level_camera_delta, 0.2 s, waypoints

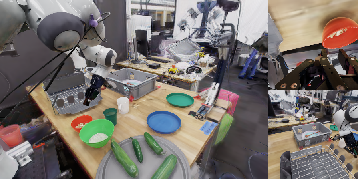R -291 389 667, -42 71 -57, 64 -21 -74, 28. Camera 502, -2 43 90, 100 5 0

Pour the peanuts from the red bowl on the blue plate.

R480519480494502507500
